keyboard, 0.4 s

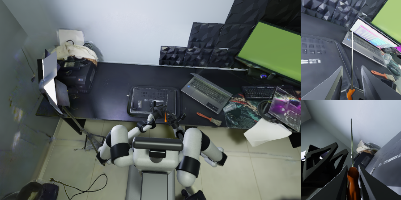R 137 1085 555, -55 -46 70, 18 75 63, 19. L 110 1031 579, 61 16 78, 72 -52 -46, 31. Camera 1191, 1 85 52, 100 -1 0

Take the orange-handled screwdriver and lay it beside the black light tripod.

R> x19 L> d6 r1 w7 x1
